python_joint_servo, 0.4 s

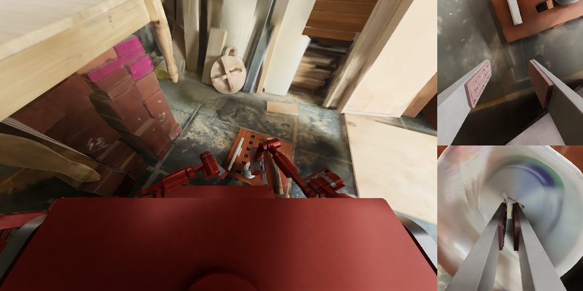R joints 133 -90 -121 -41 21 80 112, 447 -226 84, 0 0 -100, -100 5 0, 6. L joints -101 -112 153 -72 4 86 -22, 398 13 180, 16 -15 -98, -68 -73 0, 45. Torso joints 160. Base. Camera 115 2 928, 53 0 -85, 0 -100 0
right.servo_j([2.329, -1.564, -2.112, -0.710, 0.369, 1.404, 1.960])
right.gripper.move(0.006)
left.servo_j([-1.771, -1.955, 2.666, -1.263, 0.073, 1.494, -0.379])
left.gripper.move(0.045)
torso.move(0.160)
base.move(0.000, 0.000, 0.000)

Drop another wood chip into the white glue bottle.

right.servo_j([2.325, -1.571, -2.115, -0.661, 0.367, 1.356, 1.946])
right.gripper.move(0.000)
